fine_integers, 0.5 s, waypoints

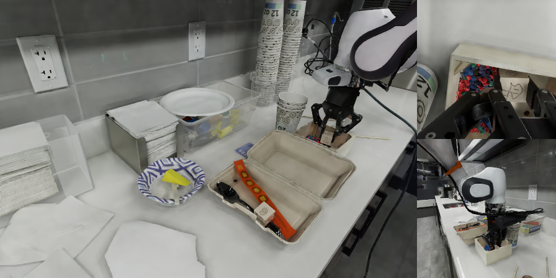R 432 -217 43, 0 0 -100, -100 8 0, 30. Camera 405 528 422, 44 -72 -53, -84 -54 4
43248,-21689,4264,21287,-23050,-28,3007

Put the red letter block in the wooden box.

43264,-21668,4265,21294,-23026,6,6973
